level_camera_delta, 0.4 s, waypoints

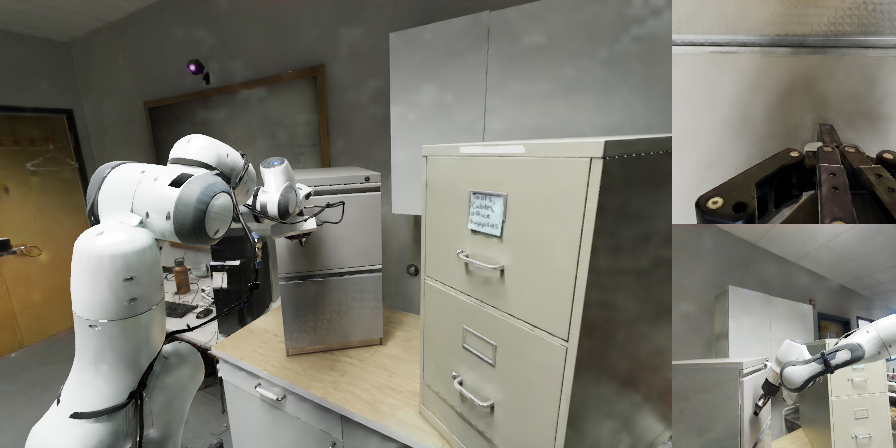R -134 319 1097, 11 82 56, -99 14 -1, 0. Camera 781, -1 23 97, 100 5 0

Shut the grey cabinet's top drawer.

R502502502499500499500
